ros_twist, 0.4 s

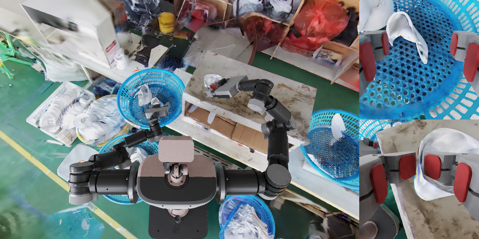R 561 -181 64, 51 43 -74, 65 -76 0, 7. L 657 138 -278, 71 -1 -71, 8 -99 9, 106. Camera -165 -9 1028, 47 0 -88, 0 -100 0

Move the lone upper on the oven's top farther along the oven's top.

right_twist: {linear: {x: 0.073, y: -0.313, z: 0.056}, angular: {x: -0.01, y: 0.04, z: -0.71}}
right_gripper: {position: 0.006}
left_twist: {linear: {x: 0.000, y: 0.000, z: 0.000}, angular: {x: 0.00, y: 0.00, z: 0.00}}
left_gripper: {position: 0.106}
